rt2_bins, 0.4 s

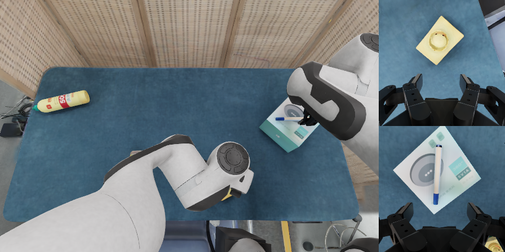R 514 -372 212, 0 -1 -100, -99 -17 1, 85. L 269 -96 125, 0 0 -100, -93 36 0, 60. Camera 175 -10 863, 35 2 -94, 9 -100 1

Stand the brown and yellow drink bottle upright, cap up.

0 93 207 114 121 121 176 0 146 213 153 128 128 128 1
